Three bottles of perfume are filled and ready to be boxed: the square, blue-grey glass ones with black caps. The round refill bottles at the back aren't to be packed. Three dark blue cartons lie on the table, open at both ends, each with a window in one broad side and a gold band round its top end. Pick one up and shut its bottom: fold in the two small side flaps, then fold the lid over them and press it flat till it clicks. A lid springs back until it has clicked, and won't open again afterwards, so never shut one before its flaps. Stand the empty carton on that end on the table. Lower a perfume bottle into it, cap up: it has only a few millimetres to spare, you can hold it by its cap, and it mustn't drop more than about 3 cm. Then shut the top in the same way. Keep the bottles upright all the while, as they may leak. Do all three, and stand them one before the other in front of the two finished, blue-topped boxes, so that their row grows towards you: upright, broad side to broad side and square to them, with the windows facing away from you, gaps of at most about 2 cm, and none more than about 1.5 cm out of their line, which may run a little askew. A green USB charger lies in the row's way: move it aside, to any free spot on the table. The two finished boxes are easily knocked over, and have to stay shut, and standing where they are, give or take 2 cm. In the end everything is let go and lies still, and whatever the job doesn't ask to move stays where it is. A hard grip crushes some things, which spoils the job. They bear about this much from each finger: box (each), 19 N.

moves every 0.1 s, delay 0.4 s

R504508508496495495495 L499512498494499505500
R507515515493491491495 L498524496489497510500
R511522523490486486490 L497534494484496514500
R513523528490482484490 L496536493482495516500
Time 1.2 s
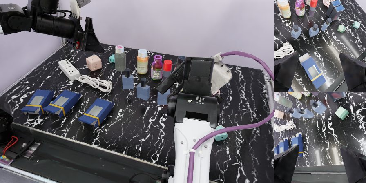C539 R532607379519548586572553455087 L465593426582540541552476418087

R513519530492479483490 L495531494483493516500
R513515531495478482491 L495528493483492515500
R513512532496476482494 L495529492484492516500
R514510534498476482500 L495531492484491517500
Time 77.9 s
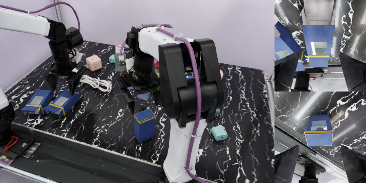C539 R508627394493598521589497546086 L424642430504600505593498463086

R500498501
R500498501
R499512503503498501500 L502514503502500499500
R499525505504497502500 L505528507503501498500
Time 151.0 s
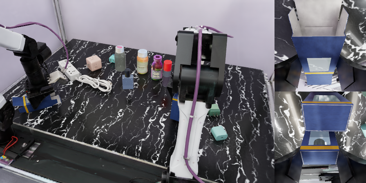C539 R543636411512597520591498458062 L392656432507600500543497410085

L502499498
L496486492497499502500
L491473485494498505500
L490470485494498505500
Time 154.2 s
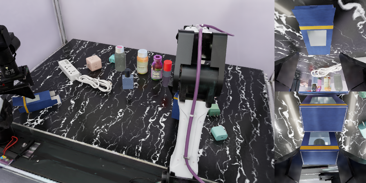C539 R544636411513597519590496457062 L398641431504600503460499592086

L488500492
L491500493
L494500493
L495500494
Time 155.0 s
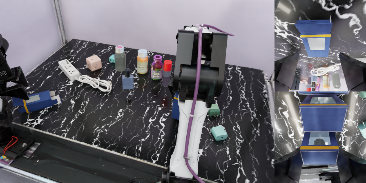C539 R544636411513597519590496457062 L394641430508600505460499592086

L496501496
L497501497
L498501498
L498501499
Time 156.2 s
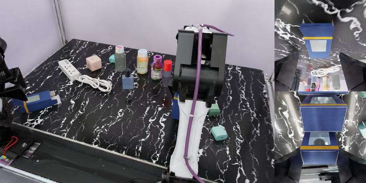C539 R544636411513597519590496457062 L393641428506600504459499591086

R509508507 L500535507503497500500
R507509506 L500526508503498500500
R505508504 L500520508503498500500
R502507503 L500511509503498500495
R501507502 L500505509503498500495
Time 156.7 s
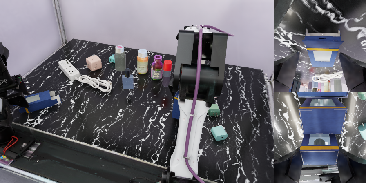C539 R545637412513597519590496457062 L393651426507600501459502591086

R501509499 L500501509503498500490
R500512496498499500500 L500501507502498499490
R500511495 L501501506501498499490
R500509495 L501501505501498499490
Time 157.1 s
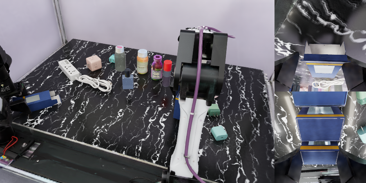C539 R546638414513597520590497457062 L393655426507600502458501591082

R500507496 L501500504501499499490
R500506496 L501500503501499499490
R500506496 L501499502501500499490
R500506496 L502499501500500499492
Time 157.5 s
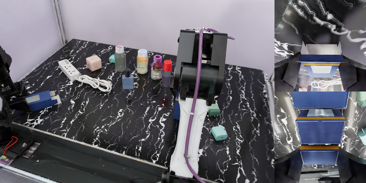C539 R546639414513597520590496457062 L393656427507600503458500591070

R500505496 L502485503501500499495
R500504497 L503470504502500498495
R501502498 L503464506502500498505
R501501499500499500526 L517467509505507496500
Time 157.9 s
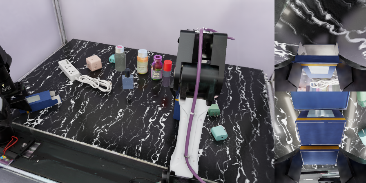C539 R546640413513597520590496457062 L393656427507600504457500590063

R501502498500499500526 L532479507506515495500
R500501498500499500520 L544485503506521493500
L549484505509523492500
R501497502 L548481506511522492500
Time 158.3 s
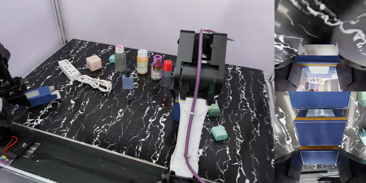C539 R546641413513597519590496458066 L393648431507599508457496590063

R501497502 L548479509513522492500
R501497502 L534482509511516494500
R499483496498501501500 L533481510512515493500
R497470490496501501500 L535480510513516493500
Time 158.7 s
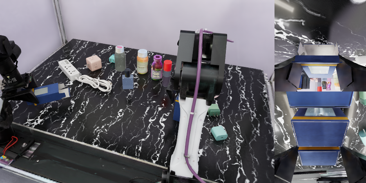C539 R546642412513597518591496459086 L406646429515598509478495597063

R497467490495501502500 L531481510512514494500
R500459495498500500500 L537478508513517493500
R503455497499499498500 L539477509513518492500
R504461497499498497500 L534478509512516493500
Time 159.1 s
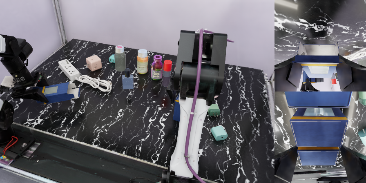C539 R546640411513598517591495459086 L416644428522597512494489599063

R501458496502495494500 L535478508512516492500
R499457492503493491500 L533480507512515493500
R496451491505491489500 L535481505512517493500
R491440495509490487500 L538479503512519492500
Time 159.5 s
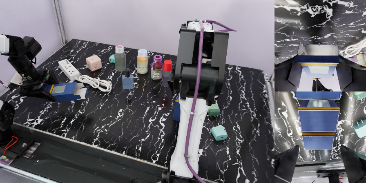C539 R547629413513597518591496459086 L425641427529594515511481598063

R485436497511489486500 L538478505512519492500
R482440496511489486500 L538477505513519492500
R478447494510490485500 L539477504513520491500
R475452492510490485500 L539476503513520491500
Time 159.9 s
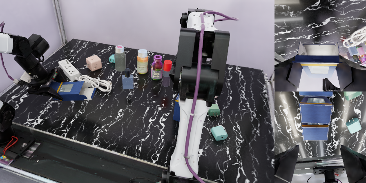C539 R547620412519596522593490464086 L433639426535592516522475594063

R473454492510491485500 L539477502513519491500
R469457492512491485500 L540476501513520491500
R468459491513492486500 L540476500513520491500
R466463490513493486500 L539475501513520491500
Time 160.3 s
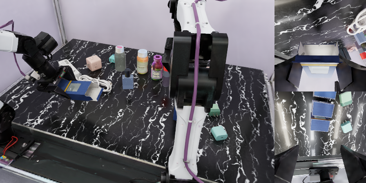C539 R540606412526590535595482474086 L441636424542589516536468588063

R464469489513493487500 L539475500513520490500
R463475489513494487500 L539475499513520490500
R463480489512495487500 L539475498513520490500
R463485488513495487500 L540474497512520490500
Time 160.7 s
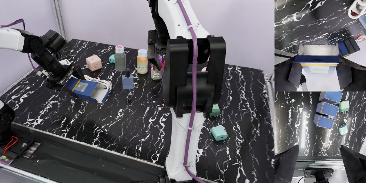C539 R528596411531583547595473486086 L450634422549586514548460578063

R463488488513495488500 L540473496513520489500
R463490488514495488500 L540473495513520489500
R477489493513498492500 L530477497511516491500
R477490494513499493500 L530477497510516491500
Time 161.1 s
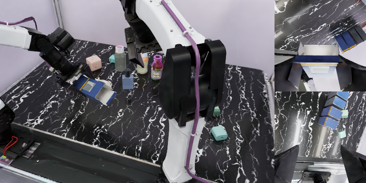C539 R514591408533574559593463495086 L458631420555583510558454567063

R476492492514498493500 L531477496511516491500
R467494489515495492500 L535475493511518490500
R472495491513496494500 L530477495510515490500
R474496491513497494500 L529476494510516490500
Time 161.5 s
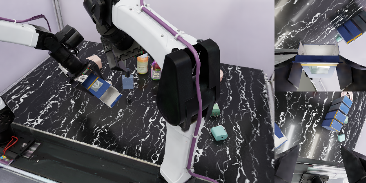C539 R502591404533567566589454502086 L465629418559580507565448556063

R474497491514497494500 L529475492511517490500
R468502486515495492500 L534473488512520489500
R473501489512496494500 L528475490510516490500
R476505488512496494500 L522476489509515490500
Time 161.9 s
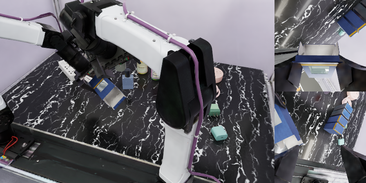C539 R492592400531560574585447507086 L471627416563578503569443545063

R478509487513496493500 L516477487509514490500
R476514482513495491500 L516476484509515490500
R477510484512495493500 L515476485508513490500
R488507487511497495500 L513477492508510490500
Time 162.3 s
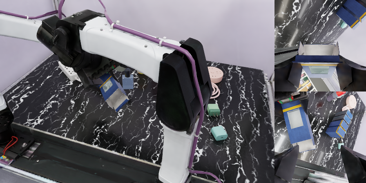C539 R483594395527552581581442510086 L476624413566576498572439533063

R499506489510498496500 L511478497507507491500
R503506487508498495500 L511479500506505491500
R502501487508497497500 L510479500506505492500
R502495489508497499500 L510479500506505492500
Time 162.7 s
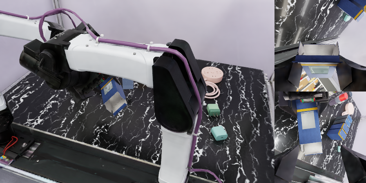C539 R476600389524545586574435514086 L477624409567574494573437525063

R504494491509498500500 L510479500506505492500
R504494492508499500500 L510480500505504492500
R502494493508499500500 L507485499504503494500
R502495493507499500500 L503491499502501496500
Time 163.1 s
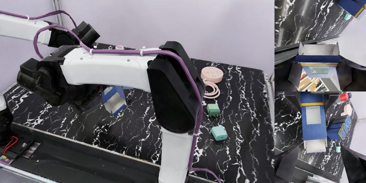C539 R477605386524543587569429516086 L477623409567574494573436523063

R503495493507499499500 L501494500
R503493495507499500500 L500497500
R502491497507500501500
R503490499507500501500 L499502501
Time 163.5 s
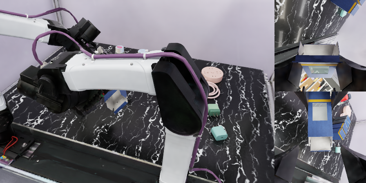C539 R477606383522542588567428517086 L480619409571570494570431518063

R502490499507500501500
R502490499507500501500
R502490499506500501500
R502491499506501501500
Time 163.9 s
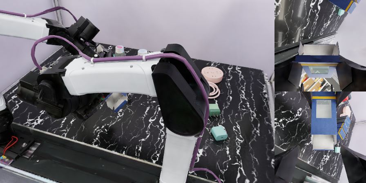C539 R477607382522541589566427517086 L480618409572569495569430517063

R502494500504501501500
R501497500
hold
hold
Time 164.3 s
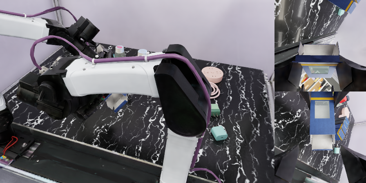C539 R477605382521538590567427515086 L480618409572569495569430517063

hold
hold
R497504511498497500500
R493507523497495500500
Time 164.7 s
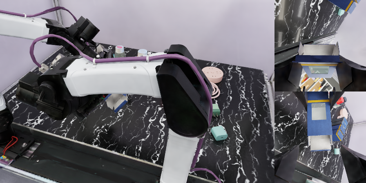C539 R477604382521535591568428512086 L480618409572569495569430517063

R497510532497496500500
R500510536497498502500
R503513527497497503500
R503515518497496503500
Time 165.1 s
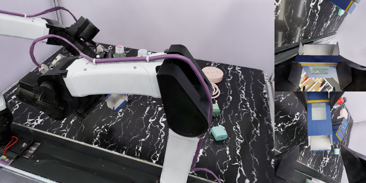C539 R477605383520535591566426513086 L480618409572569495569430518063

R506515509497496503500
R506513505497498503500
R506512504497499503500
R503510500497499503500
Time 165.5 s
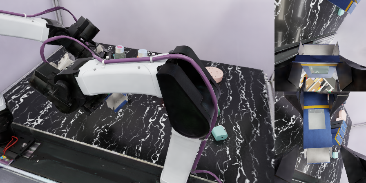C539 R481609391523535591565425513086 L480618409572569495569430518063

R502508497497498503500
R500505495497498504500
R499504495498498504500
R498504494497498504500
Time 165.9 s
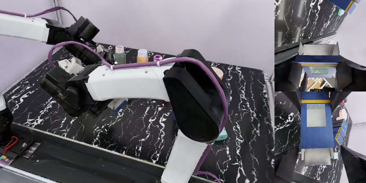C539 R485612391523536590564425513086 L480618409572569495569430518063

R497506492497498503500
R496506490497497502500
R496506492497497502500
R497505495497498502500
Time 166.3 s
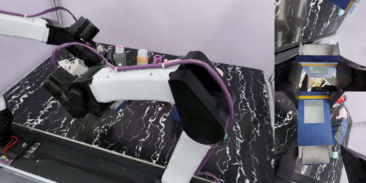C539 R487611390523536591565425513086 L480618409572569495569430518063

R498504498498499502500
R498504498498499502500
R497504499498499502500
R497504499498499502500
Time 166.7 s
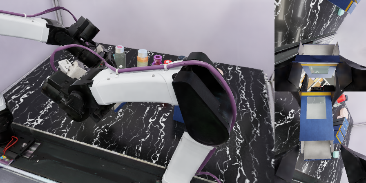C539 R486612388521536591565426514086 L480618409572569495569430518063

R497504499498499502500
R497504499498499501500
R498503499
R498502499
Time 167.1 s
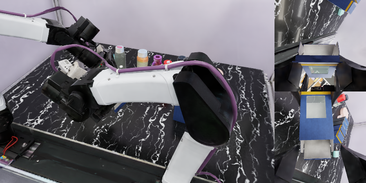C539 R486612388521536591566426514086 L480618409572569495569430518063

R499502500
R499501500
hold
hold
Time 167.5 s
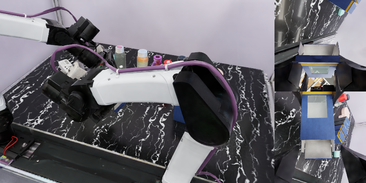C539 R486612388521538590566427516086 L480618409572569495569430518063

hold
R500500500500500500495
R500500500500500500495
R500500500500500500490
R500500500500500500490
R500500500500500500490
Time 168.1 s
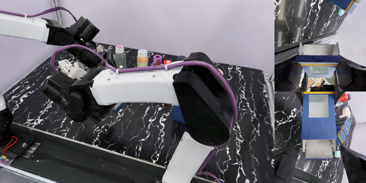C539 R486613388520538590566427516085 L480618409572569495569430518063

R500500500500500500490
R500500500500500500490
R500500500500500500490
R500500500500500500490
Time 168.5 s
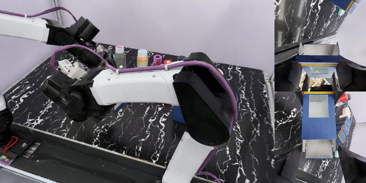C539 R486613388520538590566427516072 L480618409572569495569430518063

R500500500500500500490
R500499500500500500490
R500500500500500500490
R500499500500500500490
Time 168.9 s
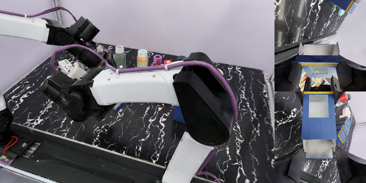C539 R486613388520538590566427516059 L480618409572569495569430518063

R500499501500500500490
R500499500500500500490
R500499500500500500490
R500500500500500500490
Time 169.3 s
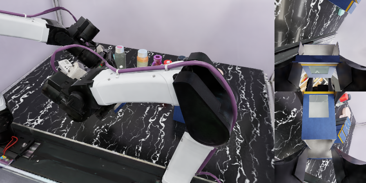C539 R486613388520538590566427516044 L480618409572569495569430518063

R500499500500500500491
R500499501500500500495
hold
hold
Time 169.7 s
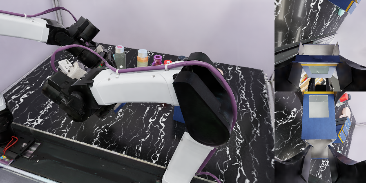C539 R486613388520538590566427516031 L480619409572569495569430518063

hold
hold
R498501507500499501500
R496502513
